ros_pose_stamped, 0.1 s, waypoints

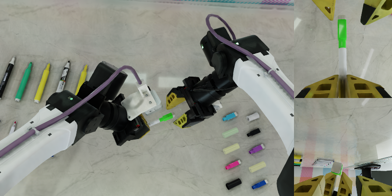R 357 -57 95, -30 62 -73, -90 -43 0, 35. L 328 17 84, 6 -61 -79, -87 -43 26, 8. Camera 149 3 755, 35 1 -94, 4 -100 0
right_pose: {position: {x: 0.3566, y: -0.0572, z: 0.0955}, orientation: {x: -0.786, y: 0.495, z: 0.313, w: 0.197}}
right_gripper: {position: 0.0351}
left_pose: {position: {x: 0.3277, y: 0.0165, z: 0.0838}, orientation: {x: 0.824, y: -0.465, z: 0.188, w: 0.264}}
left_gripper: {position: 0.0082}

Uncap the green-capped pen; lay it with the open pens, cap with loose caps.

right_pose: {position: {x: 0.3509, y: -0.0449, z: 0.0936}, orientation: {x: -0.776, y: 0.497, z: 0.330, w: 0.205}}
right_gripper: {position: 0.0356}
left_pose: {position: {x: 0.3233, y: 0.0186, z: 0.1024}, orientation: {x: 0.818, y: -0.468, z: 0.196, w: 0.271}}
left_gripper: {position: 0.0000}
